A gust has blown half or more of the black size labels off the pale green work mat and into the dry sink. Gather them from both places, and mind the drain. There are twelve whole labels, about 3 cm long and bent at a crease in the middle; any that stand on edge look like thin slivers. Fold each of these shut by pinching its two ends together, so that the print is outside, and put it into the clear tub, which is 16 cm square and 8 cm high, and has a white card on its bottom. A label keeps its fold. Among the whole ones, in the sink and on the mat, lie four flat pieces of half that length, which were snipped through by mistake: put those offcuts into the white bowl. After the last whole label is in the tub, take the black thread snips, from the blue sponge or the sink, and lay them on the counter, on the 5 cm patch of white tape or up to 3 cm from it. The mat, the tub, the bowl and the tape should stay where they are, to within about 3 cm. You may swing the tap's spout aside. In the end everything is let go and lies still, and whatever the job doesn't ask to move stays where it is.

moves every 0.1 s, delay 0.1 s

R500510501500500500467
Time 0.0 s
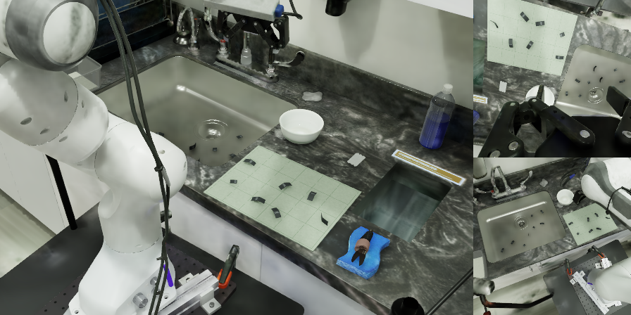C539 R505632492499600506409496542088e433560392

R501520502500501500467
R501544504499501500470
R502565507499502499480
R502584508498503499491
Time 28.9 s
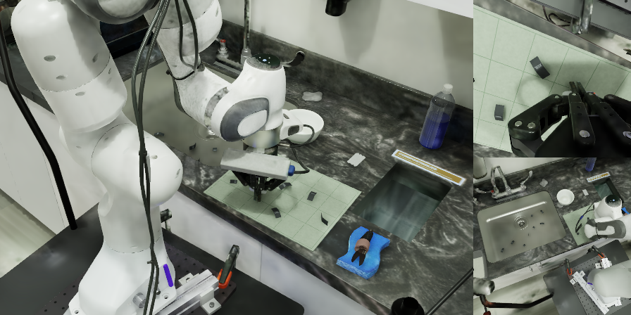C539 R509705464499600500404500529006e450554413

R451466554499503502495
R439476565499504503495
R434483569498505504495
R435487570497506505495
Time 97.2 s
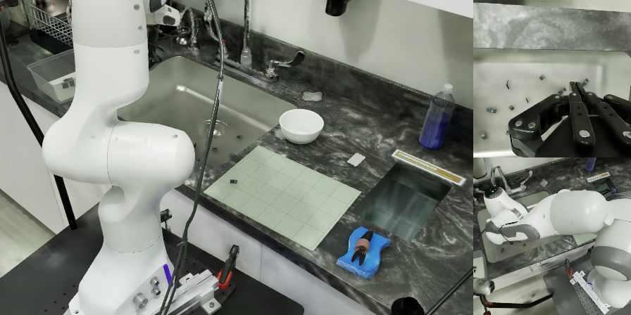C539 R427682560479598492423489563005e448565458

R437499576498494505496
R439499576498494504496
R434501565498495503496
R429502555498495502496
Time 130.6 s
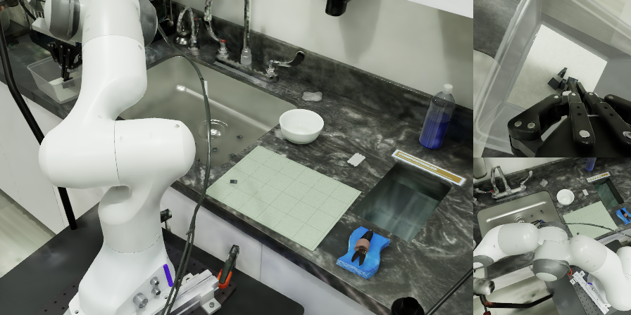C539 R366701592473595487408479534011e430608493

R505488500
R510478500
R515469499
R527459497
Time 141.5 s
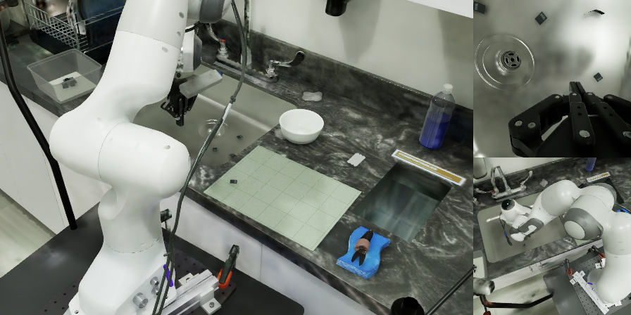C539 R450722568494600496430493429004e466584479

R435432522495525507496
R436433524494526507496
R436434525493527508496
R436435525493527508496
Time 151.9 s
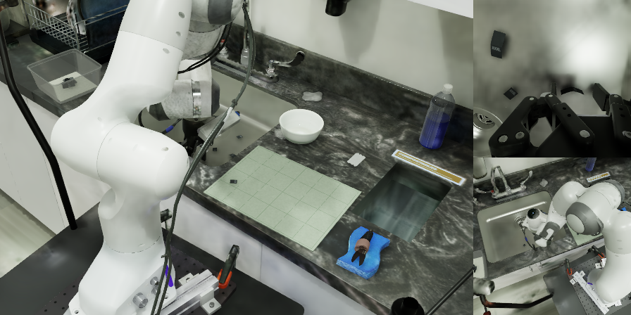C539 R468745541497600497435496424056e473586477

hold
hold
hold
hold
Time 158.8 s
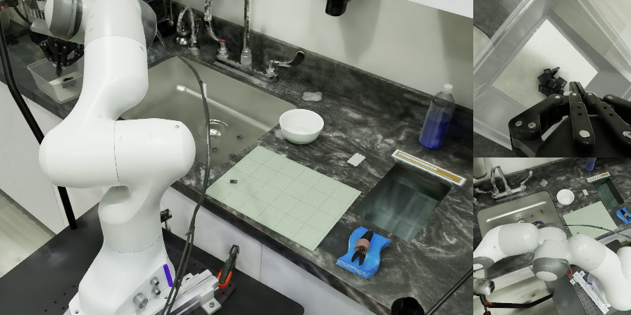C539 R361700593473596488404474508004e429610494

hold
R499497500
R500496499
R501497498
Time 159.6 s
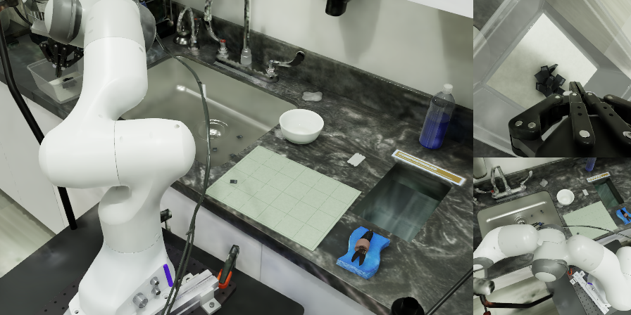C539 R361700594472595488404473509004e429612494

R502499497
R502499497
R502499497
R502499497
R502499497
R502499497
R502499497
R501499498
R501500498
hold
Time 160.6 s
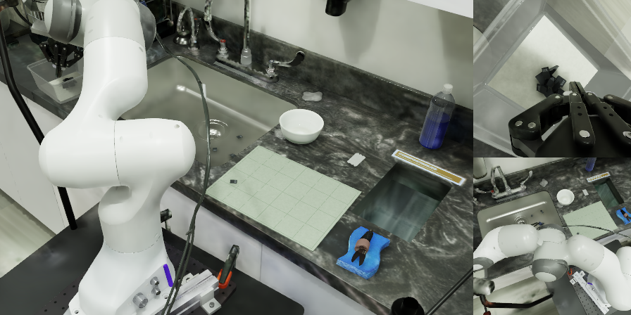C539 R361700593472595488404473509004e429612494

hold
hold
hold
hold
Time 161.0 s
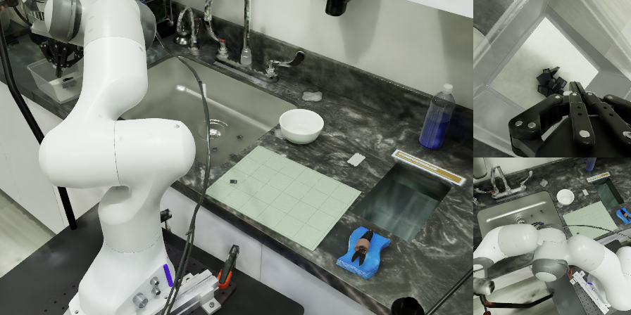C539 R361700593473595488404474509004e429611494

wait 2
R499499501500499500514
R499499501500499500514
R501494501500499500512
R504489501
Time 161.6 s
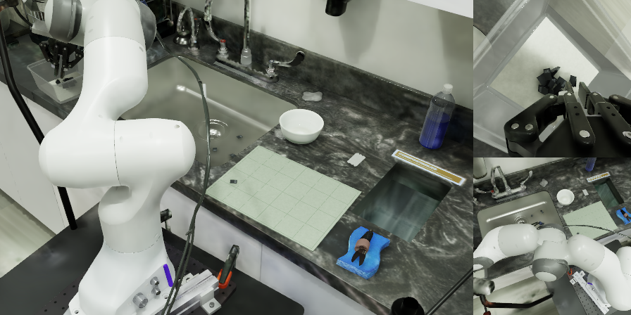C539 R361700593473595488404474509017e429611494

R509477501
R515467501
R528457501
R538451500
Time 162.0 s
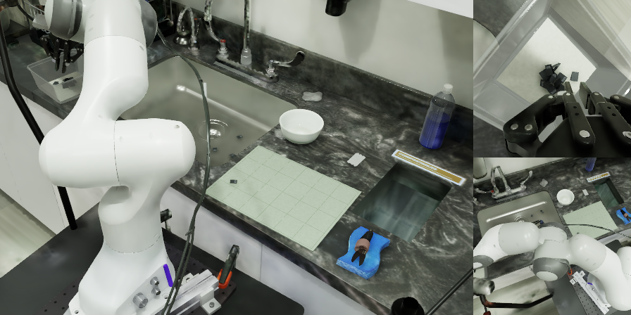C539 R365692594473596488404474508018e431607493

R558459499499503499537
R573469498498505498536
R585485496497508496533
R590496494497511495523
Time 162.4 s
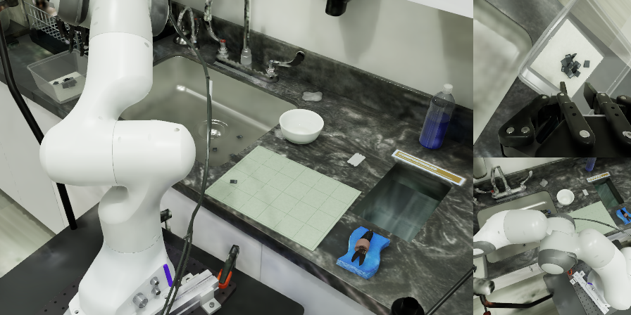C539 R380682596473596489404475512036e438600490

R587513485497514493513
R582525477497516492500
R575536469498518491500
R571541463499520491500
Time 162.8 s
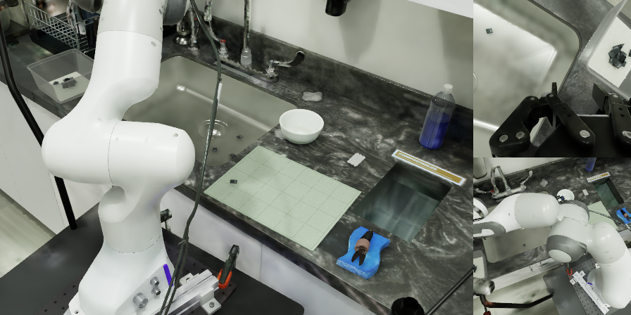C539 R408685593478597489405481525055e448591486

R569542460500521490500
R568541459500522490500
R568539459501523490500
R567538461501523490500
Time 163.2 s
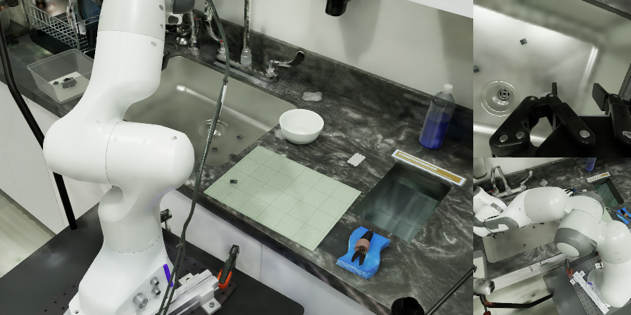C539 R434701582485598490412491546055e454584480

R567538463502522490500
R566538465503522490500
R566539467503521490500
R566539468503520490500
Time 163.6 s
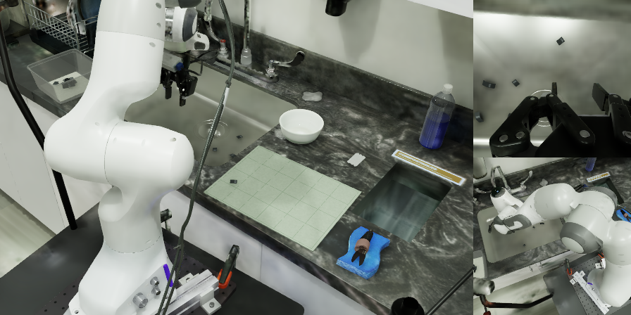C539 R457714569491599493424498565055e458580477

R565539470503518490500
R565539472504516491500
R564540475504514492500
R563542477504513493500
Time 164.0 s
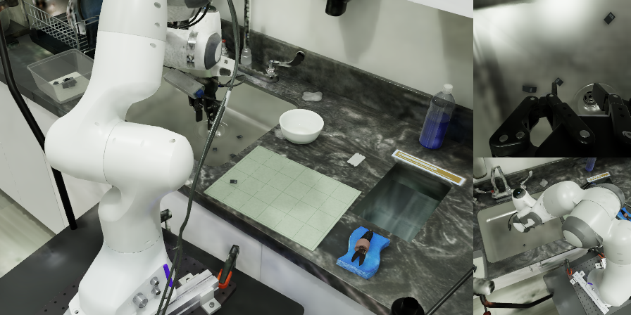C539 R477724558497600495437502577055e462580476

R552543484503509494500
R541545491502506495500
R523540502502502497500
R510535510502500497500
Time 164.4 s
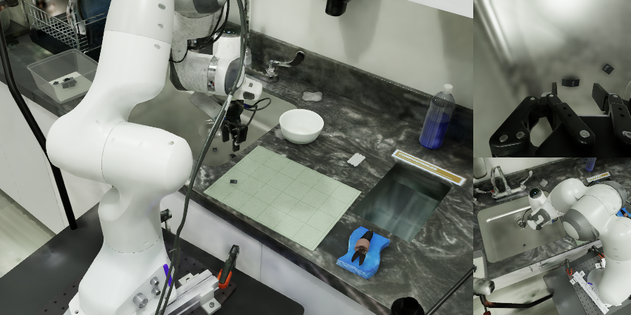C539 R496736547501600496447504585055e468584478

R501524515502498498500
R498515519502497498500
R497508521502497498500
R498505522502497498500
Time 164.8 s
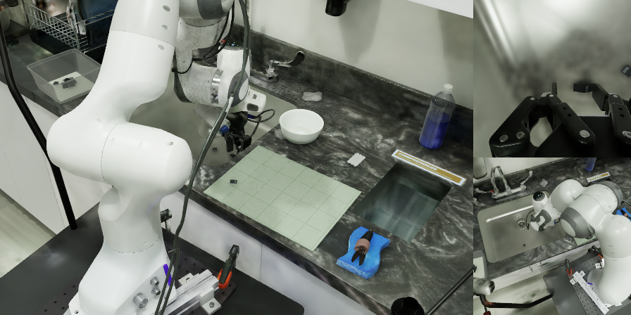C539 R496741546501600496447504585055e470587480

R497505521502498498500
R497506520502498498500
R496507518
R496506513
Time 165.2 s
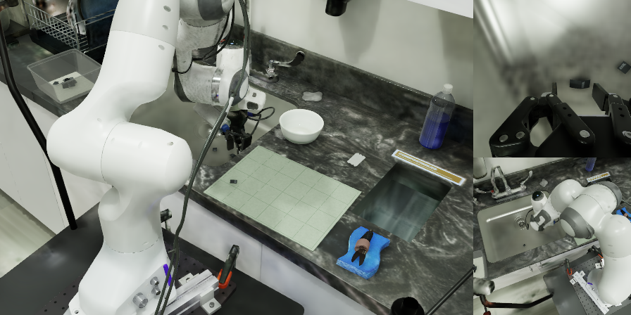C539 R497741548503600497446504584055e470588480

R497505508
R499502503
hold
R501498499
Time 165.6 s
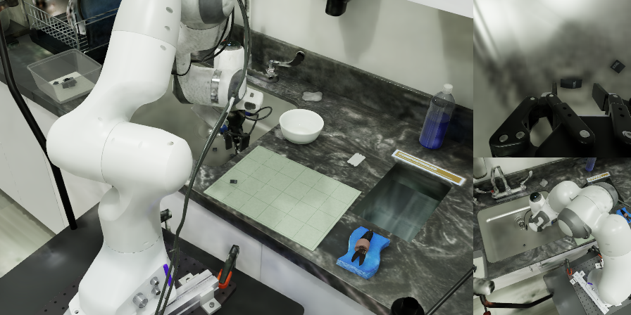C539 R496743552503600498446504584055e470590482

R501497498
R501497498
R501498497
R501498497
R501498497
R501498497
R501498498
R500498498
R499498498
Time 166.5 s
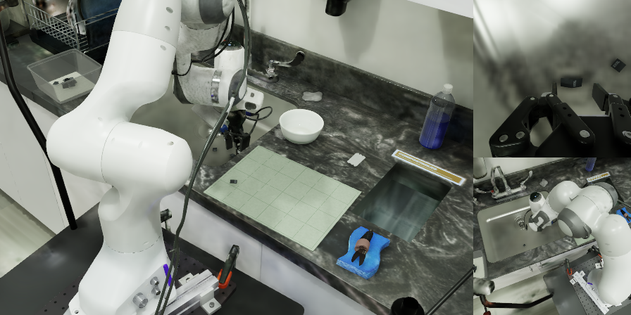C539 R496743552503600498446504584055e470590482

R499498498
R499498498
R499498498
R499498498
R499499498
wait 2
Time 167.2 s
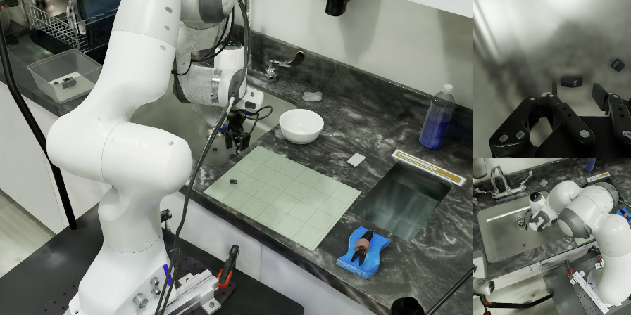C539 R496742551503600498446504584055e470589482

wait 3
R499503499
R498507498
R497508497
R497509497
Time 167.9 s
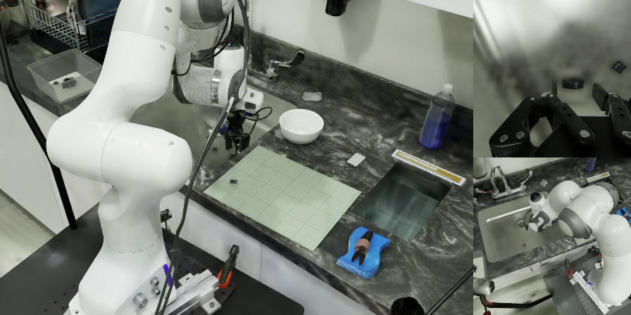C539 R496743550503600497446504584055e470589481

R498508498
R499507500
R500506502
R500505503
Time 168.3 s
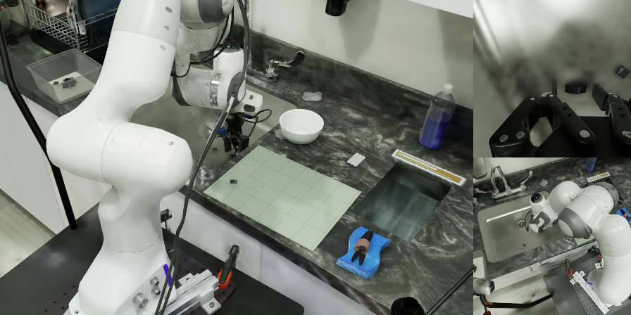C539 R495744549503600497446504584055e470589481

R500505503
R500505503
R500505502
R500504502
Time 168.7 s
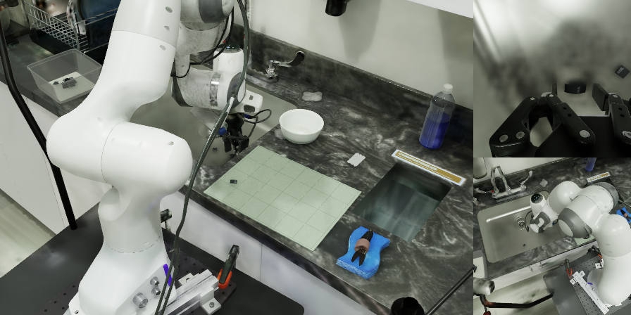C539 R495744549503600498446504584055e470590482

R500503502
R501501502
R501500503
R502500503
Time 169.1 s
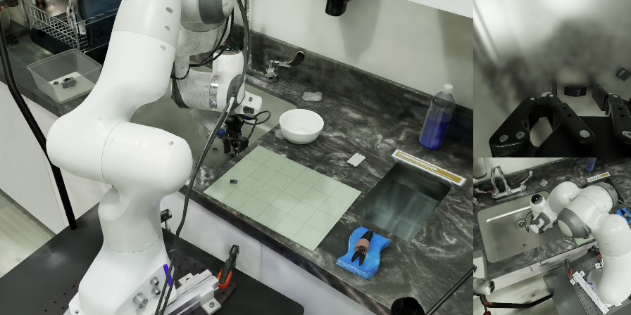C539 R495745549503600498446504584055e470590482

R502500502
hold
hold
hold
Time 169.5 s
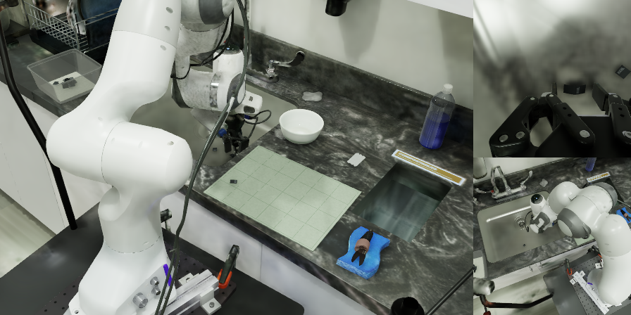C539 R495745550503600498446503584055e470590482

hold
hold
R500499500499500500460
R500499500499500500460
R500499499499500500460
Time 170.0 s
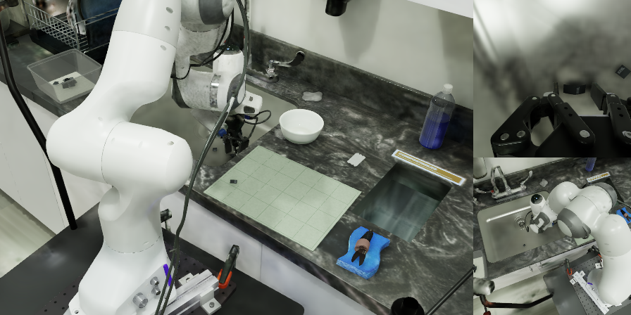C539 R495745550503600498446503584045e470591482

R500500499499500500460
R500500498499500500471
R500500499500500500481
R500500499500500500491
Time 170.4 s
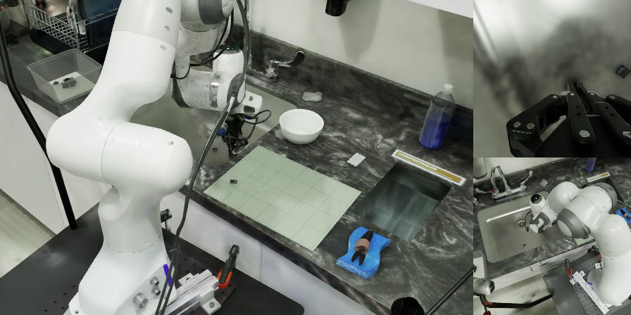C539 R495745550503600498446504584007e469591482

R500500500500500500495
R500500500500500500495
R500500500500500500495
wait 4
R500500500
R500499500
R500499500
R500500500
hold
hold
R499491500
R499483500
R490466504
R480450508500500502495
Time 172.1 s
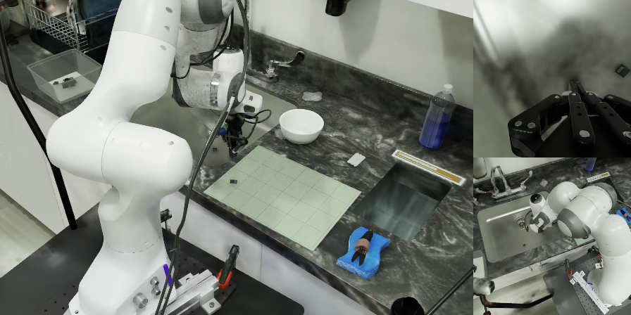C539 R495744550503600497446504584005e469590482

R457441516499500503495
R437438523499501505495
R423440527499502506495
R416445530498502507495
